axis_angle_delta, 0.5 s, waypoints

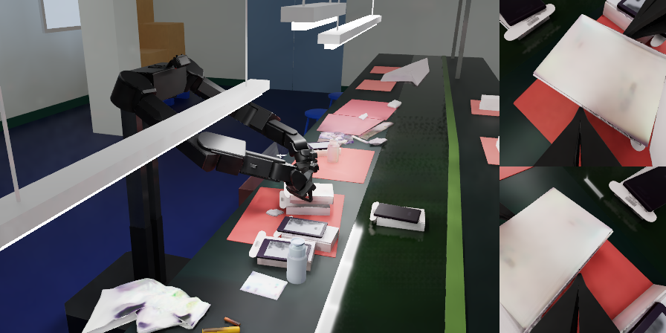R 631 -13 78, 36 51 -78, 82 -57 0, 0. L 593 140 78, 45 -44 -78, -70 -71 0, 0. Camera 1007 -1658 821, -33 88 -34, 94 35 0

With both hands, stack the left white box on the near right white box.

right position: -0.5 0.0 -1.3; rotation: -0.57 0.27 0.78 2.4
left position: -0.9 0.3 -1.5; rotation: 0.16 0.87 -0.46 1.2
